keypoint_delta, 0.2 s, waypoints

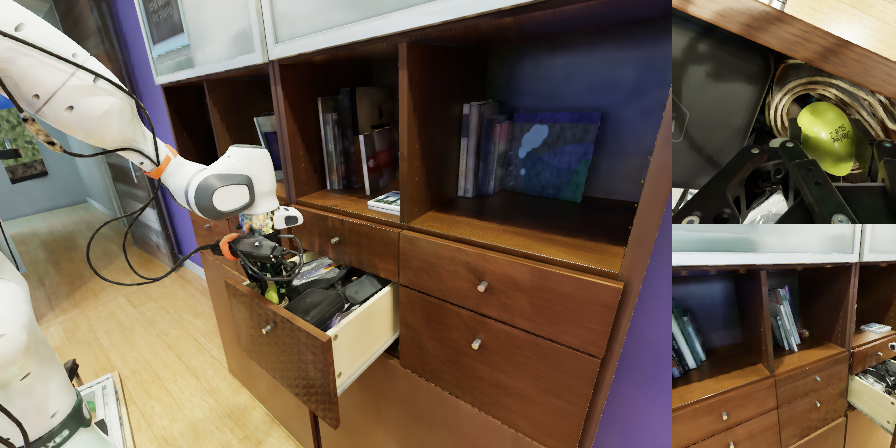R -179 423 656, 0 100 0, -93 0 36, 41. Camera 252, -3 36 93, 100 7 0

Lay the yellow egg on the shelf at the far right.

R501490500462501514537501485
